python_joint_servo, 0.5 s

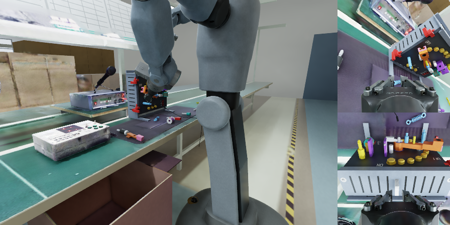R joints 80 61 -104 111 -6 14 -50, 525 -101 334, 51 1 -86, -3 100 0, 22. L joints 34 9 57 -140 -109 -25 2, 309 166 163, 70 -52 -49, -3 -70 71, 15. Camera -273 801 309, 57 -79 -24, -81 -59 0
right.servo_j([1.404, 1.059, -1.809, 1.946, -0.111, 0.245, -0.866])
right.gripper.move(0.022)
left.servo_j([0.599, 0.150, 1.000, -2.435, -1.905, -0.439, 0.029])
left.gripper.move(0.015)

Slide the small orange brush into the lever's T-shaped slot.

right.servo_j([1.404, 1.059, -1.808, 1.946, -0.111, 0.245, -0.866])
right.gripper.move(0.023)
left.servo_j([0.821, 0.159, 0.981, -2.449, -1.577, -0.630, -0.253])
left.gripper.move(0.025)
